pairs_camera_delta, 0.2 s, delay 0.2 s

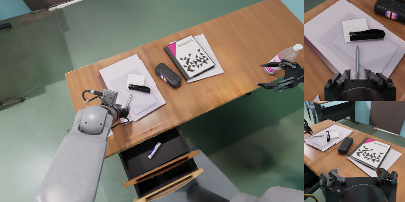R 419 -103 642, -75 -13 65, 42 -85 31, 88. L -124 27 748, 13 -12 98, 96 27 -9, 32. Camera 1024, 1 -34 -94

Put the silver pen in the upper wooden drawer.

L: position x=+2 y=-2 z=+10 rotation rx=+0.1 ry=+0.4 rz=+1.2 grip=+1
